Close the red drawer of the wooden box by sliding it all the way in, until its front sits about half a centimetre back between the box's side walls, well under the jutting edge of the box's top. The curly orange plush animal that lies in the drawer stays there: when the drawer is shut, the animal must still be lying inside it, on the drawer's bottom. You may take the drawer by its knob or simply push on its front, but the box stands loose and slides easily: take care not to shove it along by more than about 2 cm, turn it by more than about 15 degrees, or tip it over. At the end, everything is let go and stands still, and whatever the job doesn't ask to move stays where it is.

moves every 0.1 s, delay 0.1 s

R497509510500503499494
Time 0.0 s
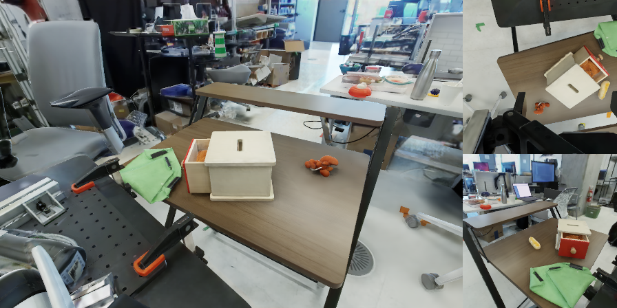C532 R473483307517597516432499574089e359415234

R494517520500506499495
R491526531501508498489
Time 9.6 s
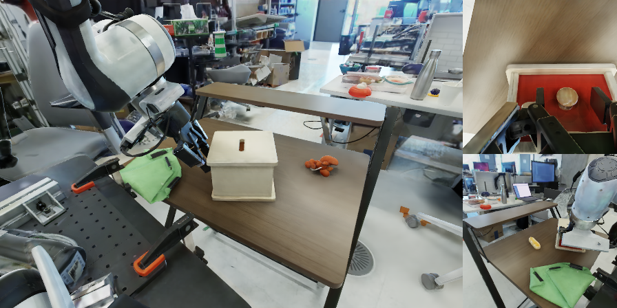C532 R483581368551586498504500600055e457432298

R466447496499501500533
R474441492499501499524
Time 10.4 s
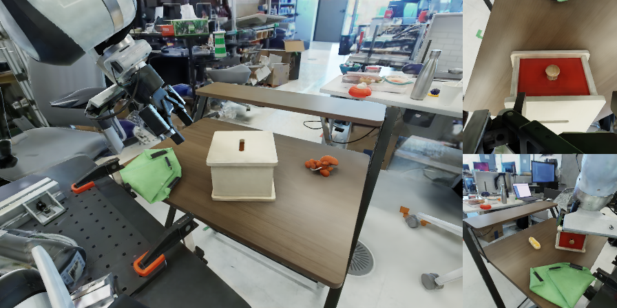C532 R473562369553585498505499600089e443417295

R493497492499500503500
R493497493
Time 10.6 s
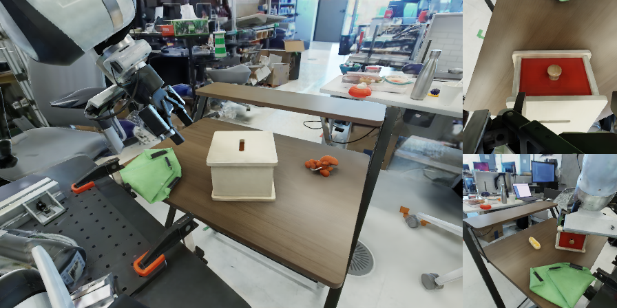C532 R472562369553585498505499600089e443417295

R495496494
R497496496
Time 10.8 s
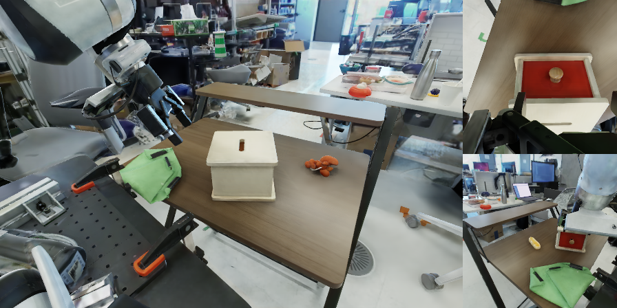C532 R472562368551586498505499600089e443416294

R499497498
hold
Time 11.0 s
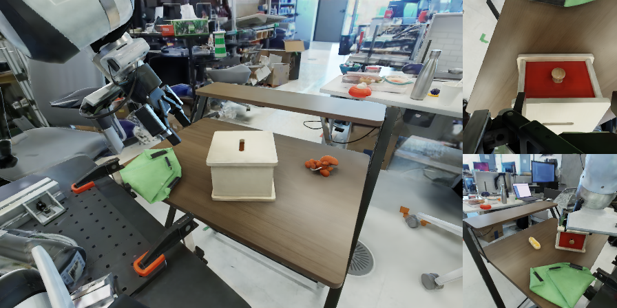C532 R471561368551586498505500600089e442415294

hold
hold
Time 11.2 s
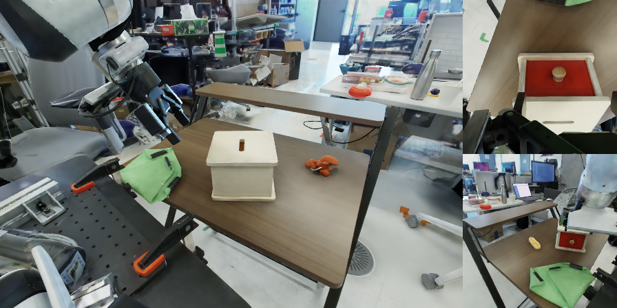C532 R471560367551586498505500600089e441415293

hold
hold
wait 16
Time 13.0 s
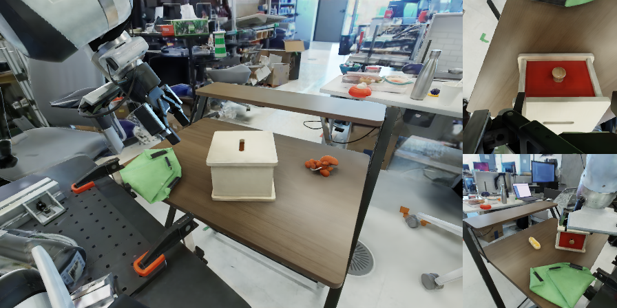C532 R471561367551586498505500600089e441415293

hold
hold
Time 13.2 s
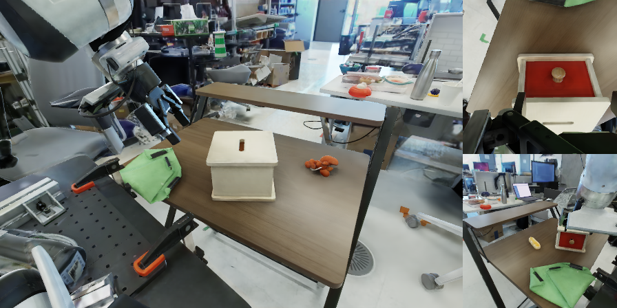C532 R471561368551586498505500600089e442415293

hold
hold
